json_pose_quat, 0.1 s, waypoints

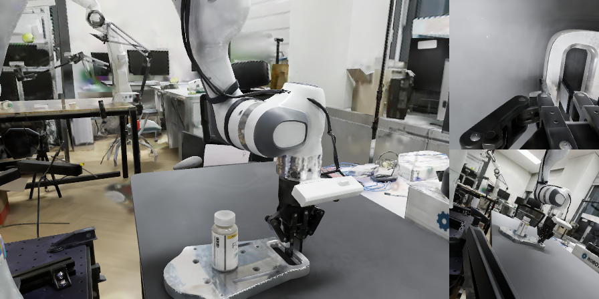R 572 3 22, 0 0 -100, -100 -3 0, 18. Camera 180 -559 417, 37 89 -25, 92 -39 0
{"arm": {"position": [0.572, 0.003, 0.022], "rotation": [0.001, -0.719, 0.695, -0.002], "gripper": 0.018}}

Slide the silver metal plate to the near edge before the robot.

{"arm": {"position": [0.573, 0.000, 0.024], "rotation": [0.001, -0.718, 0.696, 0.002], "gripper": 0.044}}
